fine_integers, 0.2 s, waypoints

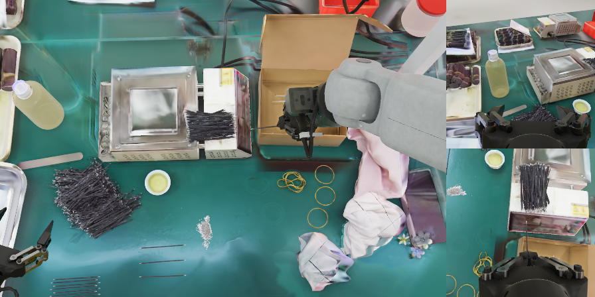R 478 -145 149, 10 28 -95, 99 8 13, 1. L 300 322 215, 78 -24 -57, -29 -96 -1, 89. Camera 171 -24 1212, 24 -1 -97, -3 -100 0
47788,-14465,14860,-20126,-22228,-4261,82,29960,32247,21501,26455,-3992,13784,8940

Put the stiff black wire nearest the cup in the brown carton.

49280,-16606,14617,-20581,-22088,-4399,0,29960,32247,21501,26455,-3992,13785,8940
